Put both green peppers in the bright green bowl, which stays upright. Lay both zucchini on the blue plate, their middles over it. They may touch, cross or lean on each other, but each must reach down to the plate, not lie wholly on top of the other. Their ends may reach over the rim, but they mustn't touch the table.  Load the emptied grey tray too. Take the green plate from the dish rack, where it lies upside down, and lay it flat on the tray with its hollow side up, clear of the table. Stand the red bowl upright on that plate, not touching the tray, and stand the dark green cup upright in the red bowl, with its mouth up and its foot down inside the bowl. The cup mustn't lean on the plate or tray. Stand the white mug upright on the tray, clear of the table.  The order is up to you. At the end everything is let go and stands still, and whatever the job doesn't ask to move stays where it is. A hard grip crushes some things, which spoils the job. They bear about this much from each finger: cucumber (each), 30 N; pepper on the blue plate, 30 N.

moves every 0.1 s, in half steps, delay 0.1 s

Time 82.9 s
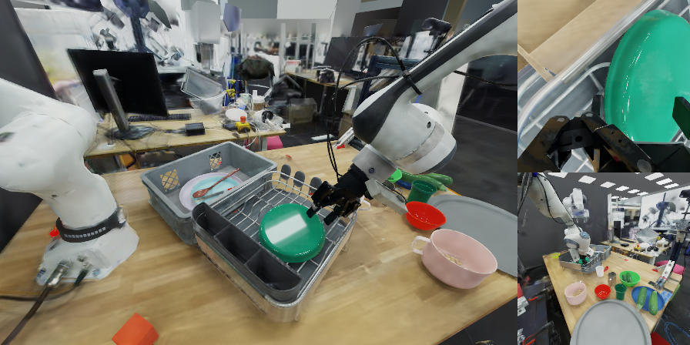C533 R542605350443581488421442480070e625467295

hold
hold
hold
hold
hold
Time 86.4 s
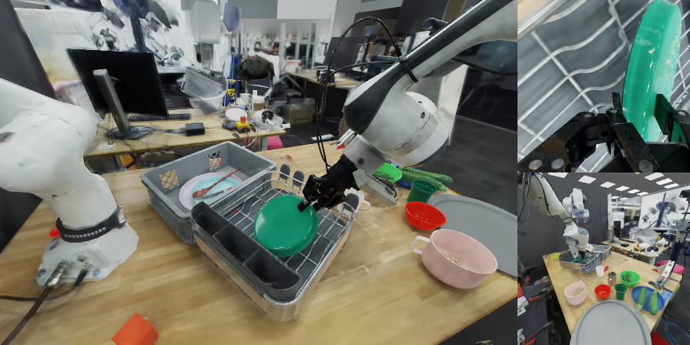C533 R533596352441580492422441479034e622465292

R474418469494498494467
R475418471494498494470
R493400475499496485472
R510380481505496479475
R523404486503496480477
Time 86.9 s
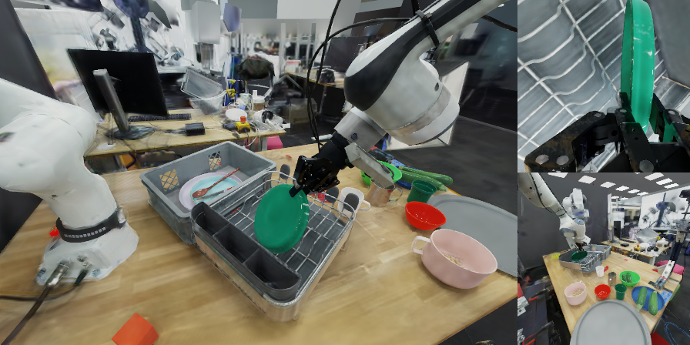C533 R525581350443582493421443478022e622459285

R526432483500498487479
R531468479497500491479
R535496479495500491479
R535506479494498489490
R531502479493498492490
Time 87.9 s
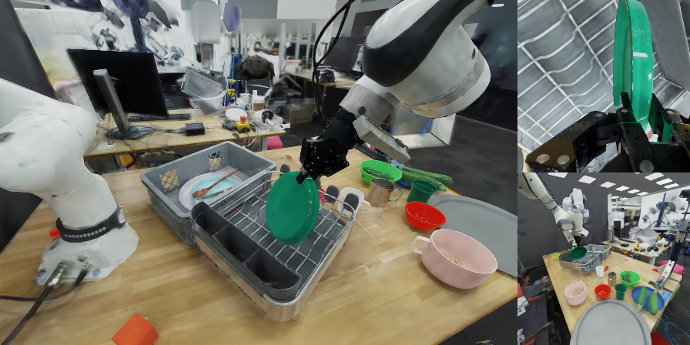C533 R528570347449586493417449476021e625453277

hold
R497504503
R497504503
R497504503
R497504503
R497504503
R497504503
R497504503
R498504505
R498502505
R496500506
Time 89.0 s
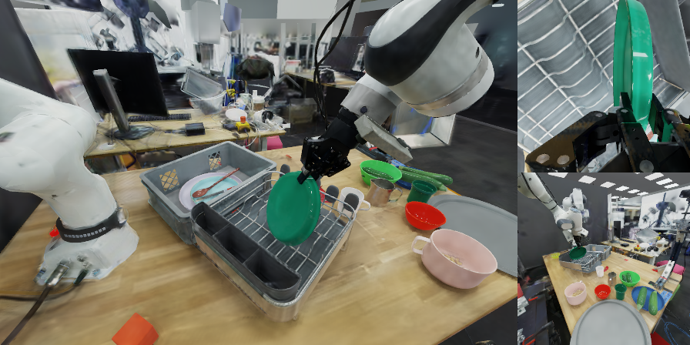C533 R529571347450586493417449476021e626453276

R496500506
R496498506
R496498506
R505452507508496493490
R515408505518494485490
R546378503522494478490
R573362491523494475490
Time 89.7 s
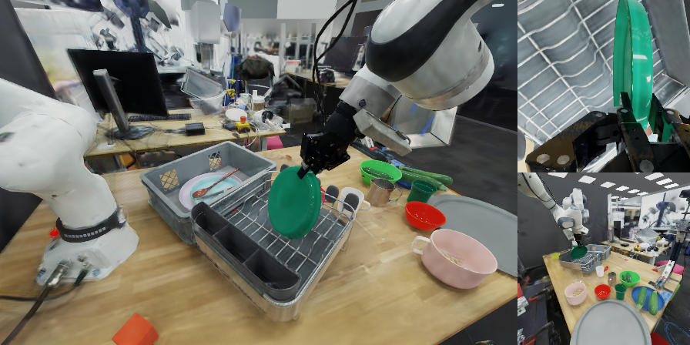C533 R529564351455589498415456470021e628451273

R597386485519496476490
R614420479517498477490
R621452477515498478490
R596478473511498483490
R594492473509498484490
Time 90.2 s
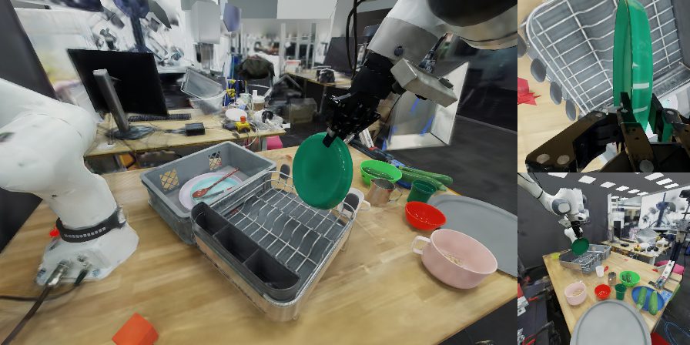C533 R545548353467594509412472462021e636445262

R598498476511498483490
R610500481512496481490
R591498481510498486490
R593500482512498485490
R595504481514498485490
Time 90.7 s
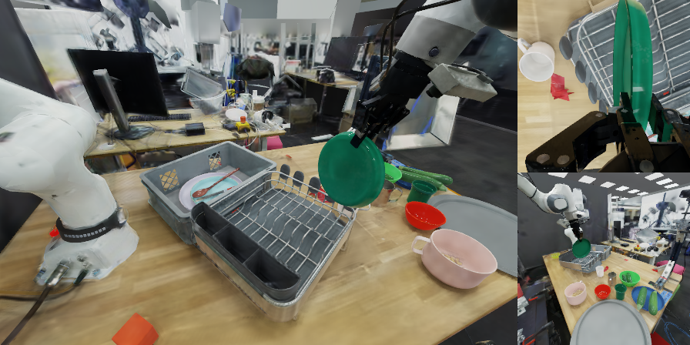C533 R560549353476596515410484459021e641443256

R605510484515496482490
R588508484512498487490
R586510487515498488490
R589512488517496488490
R598516489518496485490
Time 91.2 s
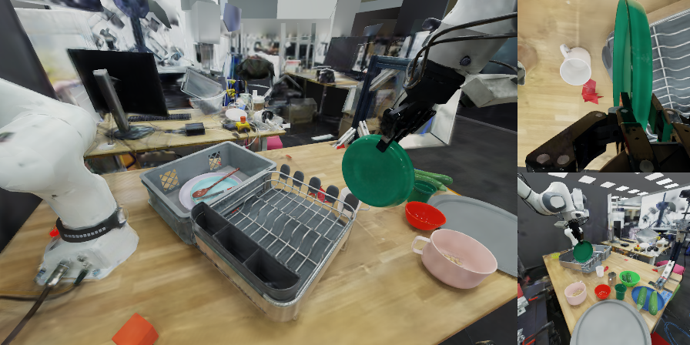C533 R575551353486597521411497455021e646442250

R580514487515498488490
R582514486515498488490
R585514487516496486490
R594518490518496485490
R576514488515496488490
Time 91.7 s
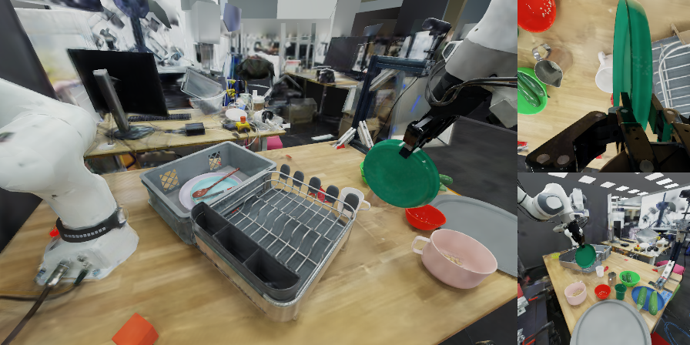C533 R591555354497596528412511453021e648441246

R578514487513496489490
R580514487514496486490
R590516490516496486490
R574514487515496488490
R573514485515496488490
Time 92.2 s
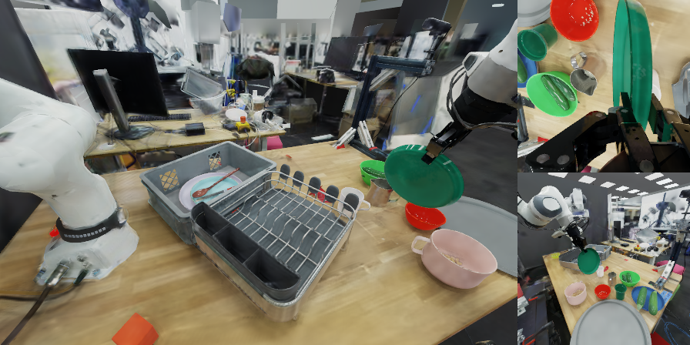C533 R607559356506594535415523452021e650441243

R576516486514494486490
R585518487516494484490
R567514487513496489490
R569514486513496489490
R572514487514496486490
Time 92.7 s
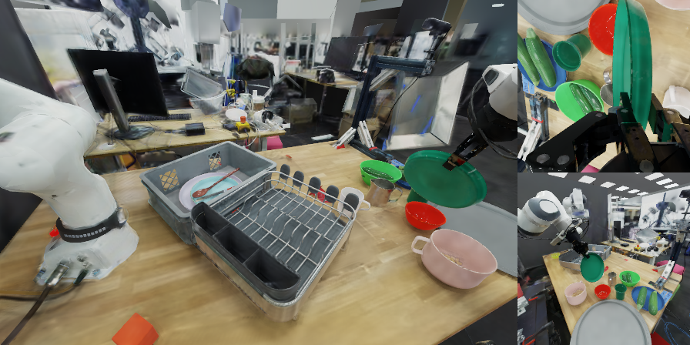C533 R621563356514590541420535452021e650441242

R581516489516494484490
R565514486513496489490
R565514486513496489490
R567516487512496487490
R577518490514494485490
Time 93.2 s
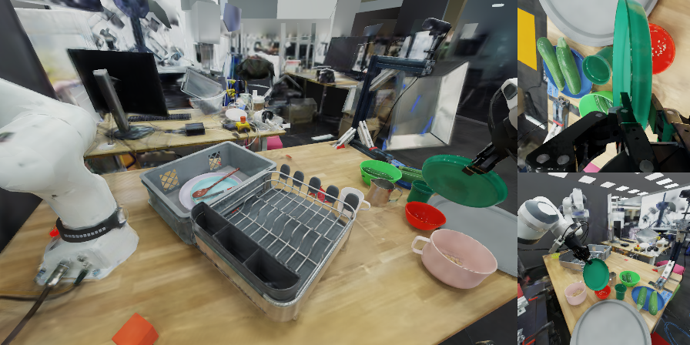C533 R637566357523584548426548453021e648441242

R560518490511496488490
R560522490509496488490
R561526491509496488490
R570530494510494486490
R554524498509496488490
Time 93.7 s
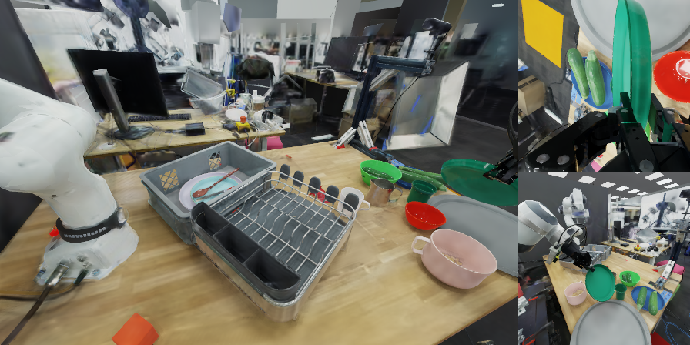C533 R652570356532577555434559455020e648441245

R558528501509498488490
R564530507510498486490
R575536510510498481490
R560532507508498487490
R560540507508498487490
